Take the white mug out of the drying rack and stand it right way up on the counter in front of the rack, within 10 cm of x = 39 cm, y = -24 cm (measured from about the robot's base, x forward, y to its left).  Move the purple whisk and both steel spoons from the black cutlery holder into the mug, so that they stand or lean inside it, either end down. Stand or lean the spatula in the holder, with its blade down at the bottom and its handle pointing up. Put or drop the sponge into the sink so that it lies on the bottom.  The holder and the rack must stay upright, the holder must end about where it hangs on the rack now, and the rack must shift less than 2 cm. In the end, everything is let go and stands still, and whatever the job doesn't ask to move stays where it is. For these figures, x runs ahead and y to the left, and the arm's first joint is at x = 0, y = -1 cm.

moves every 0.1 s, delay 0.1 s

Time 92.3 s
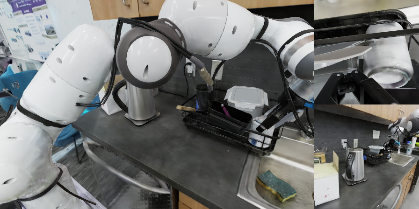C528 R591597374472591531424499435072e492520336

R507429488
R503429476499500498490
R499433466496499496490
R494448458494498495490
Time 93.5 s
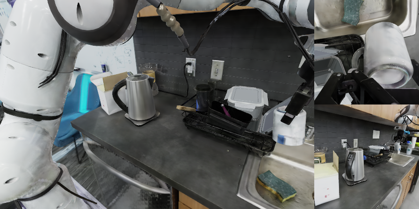C528 R587571347489599510425498434072e475498331

R445497488490496488490
R443501492490497487490
R443503494490498486490
R448502495491498486490
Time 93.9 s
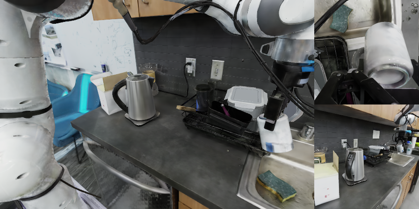C528 R574574343501600495428497430072e457486329

R450504497491498485490
R453504499490498484490
R461502500491499485490
R463504504491499484490
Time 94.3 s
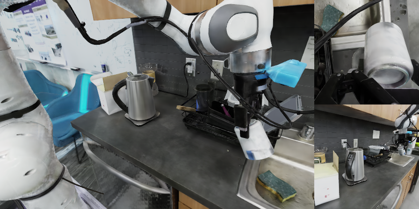C528 R559579343514597483431497428072e440480323

R466506506490498482490
R474503504492499484490
R475505507492499484490
R477506508491500483490
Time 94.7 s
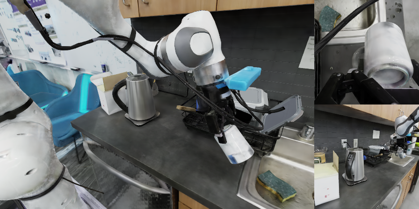C528 R547586347529592473435498424072e430478319

R485502506492500484490
R484505508491500483490
R485505508490500482490
R491501505492501484490
